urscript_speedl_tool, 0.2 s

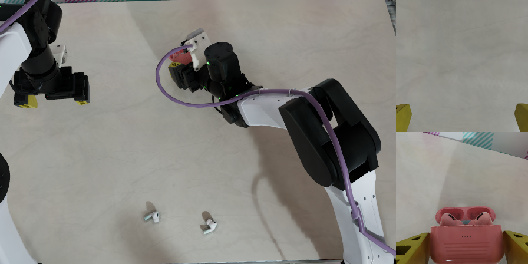R -37 748 536, -54 40 74, 81 1 58, 60. L -307 688 388, -11 99 -1, 99 11 13, 87. Camera 795, -1 91 42, 100 1 0

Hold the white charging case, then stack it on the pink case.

speedl(in_tool([-0.005, 0.074, 0.023, -0.65, -0.21, 0.25]), a=5) # right
rq_move(129) # right
speedl(in_tool([-0.014, -0.063, 0.032, 0.29, 0.01, -0.68]), a=5) # left
rq_move(15) # left
